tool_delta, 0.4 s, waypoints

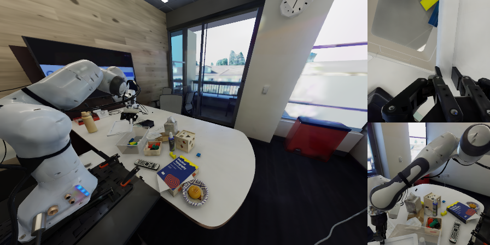R -564 481 988, -17 98 -7, -91 -18 -37, 24. Camera 660, 0 44 90, 100 1 0

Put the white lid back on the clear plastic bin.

R512382473497500476477
